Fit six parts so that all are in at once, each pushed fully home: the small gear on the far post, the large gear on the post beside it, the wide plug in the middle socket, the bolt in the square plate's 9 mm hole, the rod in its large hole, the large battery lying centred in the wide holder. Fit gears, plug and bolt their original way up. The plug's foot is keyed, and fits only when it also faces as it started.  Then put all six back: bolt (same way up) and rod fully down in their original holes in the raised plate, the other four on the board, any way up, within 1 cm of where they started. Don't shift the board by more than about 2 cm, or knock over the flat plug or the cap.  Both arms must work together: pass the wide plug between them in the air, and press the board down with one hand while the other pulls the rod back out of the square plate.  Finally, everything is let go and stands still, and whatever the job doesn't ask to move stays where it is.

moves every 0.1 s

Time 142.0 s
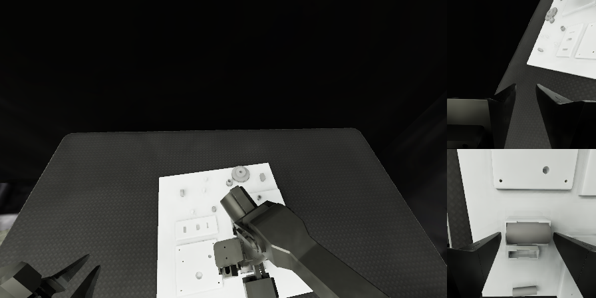C551 R516641277493600500485499599072 L441604271516545588545576453027

R500500500499500500478
R500500500500500500490
R500501500500500500495
R500501500500500500495
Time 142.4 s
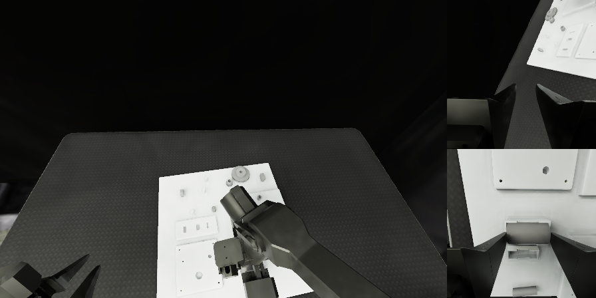C551 R516641277493600499485500599056 L441604271516545588545576453027

R501500500500500500495
R500496500500500500505
R500493500
R500489500
R501486500
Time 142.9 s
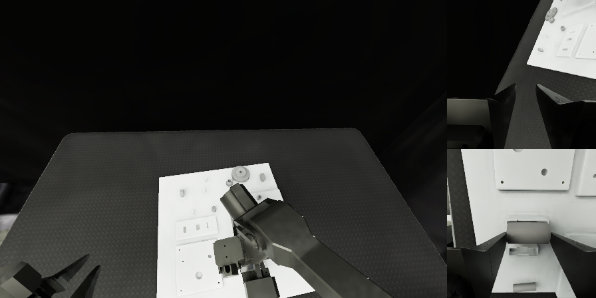C551 R516638277493600499485500599056 L441604271516545588545576453027

R500484500
R500484500
R500484500
R500484500
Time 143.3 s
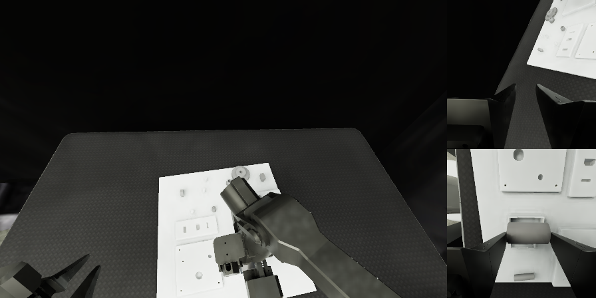C551 R516632277493600499485500599056 L441604271516545588545576453027

R500489500
R500495500
hold
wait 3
R511504503
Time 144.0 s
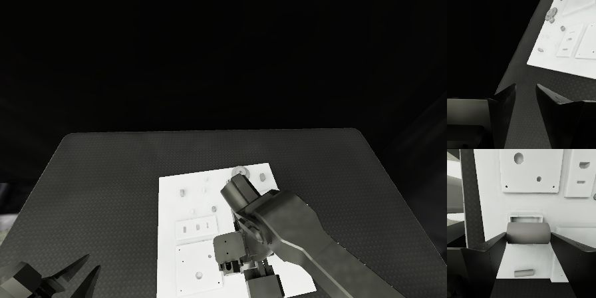C551 R516630277493600499485500599056 L441604271516545588545576453027

R535514507500501500500
R555521508500503500500
R547518505
R522508501
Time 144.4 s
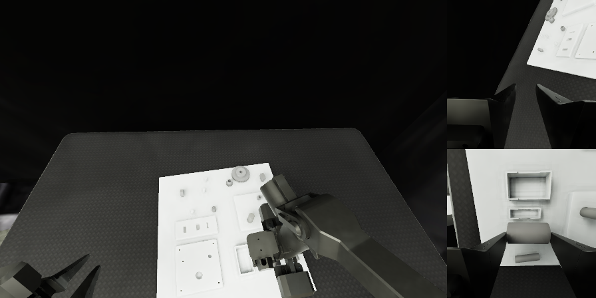C551 R533637279493600499487500599056 L441604271516545588545576453027

R504501499
hold
hold
hold
R500505501
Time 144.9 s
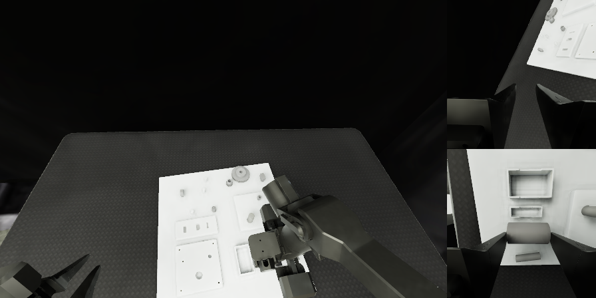C551 R534637279492600499487500599056 L441604271516545588545576453027

R500509502
R500511502
R500507501
R500505501
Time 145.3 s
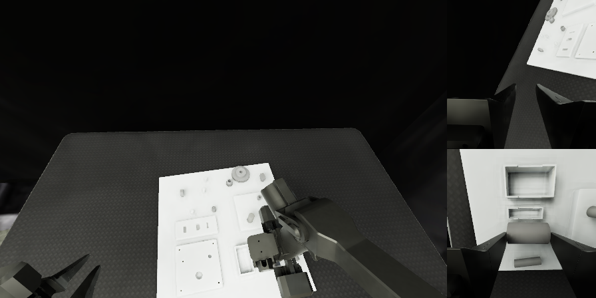C551 R533640279492600499487500599056 L441604271516545588545576453027

R500504500
R501503500
hold
R501500500500501500518
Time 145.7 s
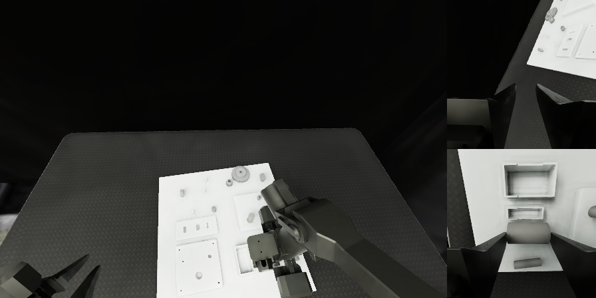C551 R533641279492600499487500599059 L441604271516545588545576453027

R500501500500501500518
R500501500500500500511
hold
R500494500
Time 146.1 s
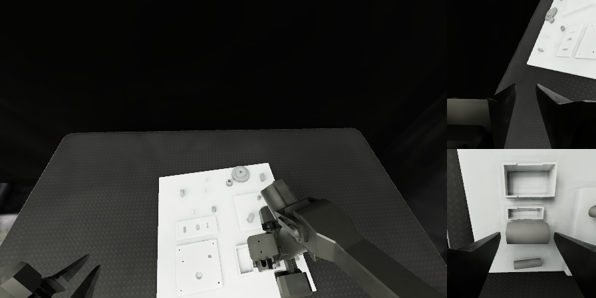C551 R533641280492600500487499599074 L441604271516545588545576453027

R500487500
R500484500
R500489500
R500490500
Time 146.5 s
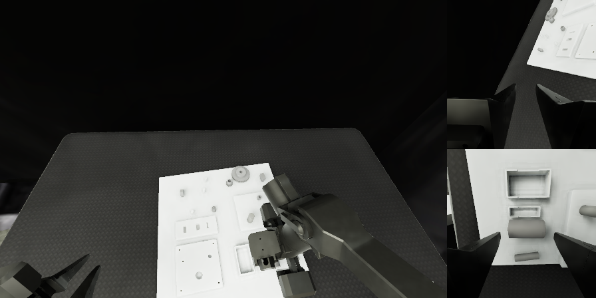C551 R533636280492600499487500599074 L441604271516545588545576453027

R500488500
R500492500
R500497500
hold
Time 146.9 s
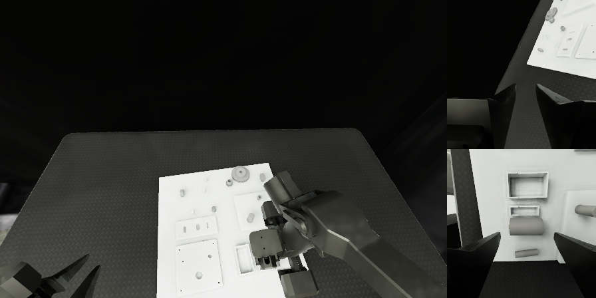C551 R534634280492600499487500599074 L441604271516545588545576453027

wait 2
R503495504502503501500
R509481512509512503500
R519461522518523507500
R530443527526532511500
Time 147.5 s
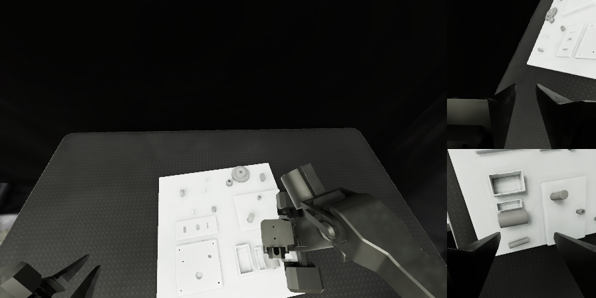C551 R539623285488598518509483598074 L441604271516545588545576453027

R539429525530537514500
R544421518532539517500
R545420509532537519500
R542427499529532518500
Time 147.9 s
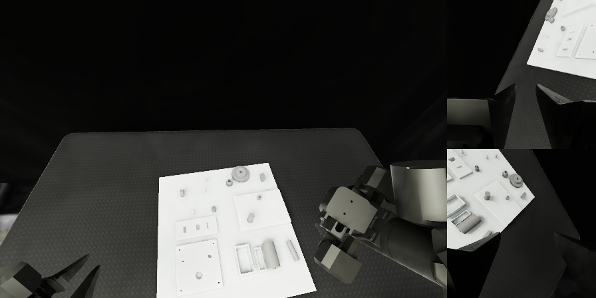C551 R556592292490576565561453564074 L441604271516545588545576453027

R534442493523524515500
R521464493515515510500
R508486497506506504500
R501498499
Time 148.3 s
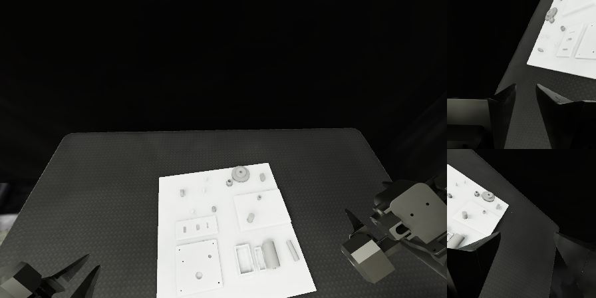C551 R563580290496562578577452542074 L441604271516545588545576453027

hold
hold
hold
hold
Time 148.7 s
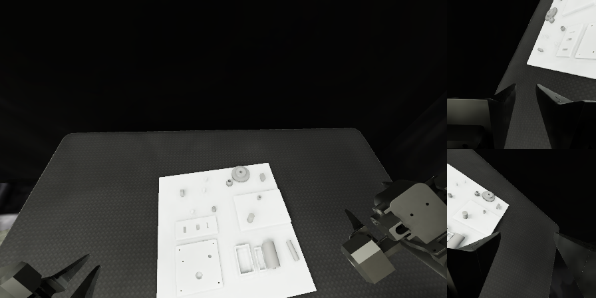C551 R563580290496562578577452542074 L441604271516545588545576453027

hold
hold
hold
hold
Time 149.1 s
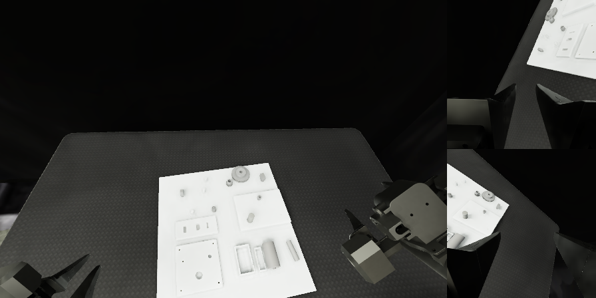C551 R563580290496562578577452542074 L441604271516545588545576453027

hold
hold
hold
hold
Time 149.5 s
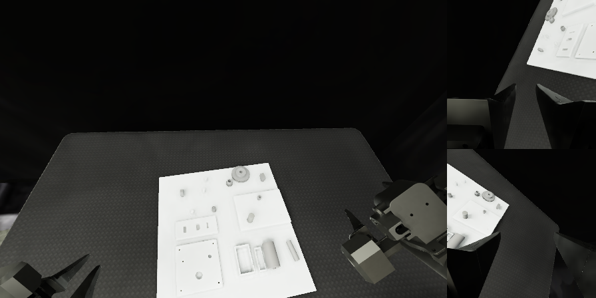C551 R563580290496562578577452542074 L441604271516545588545576453027

done
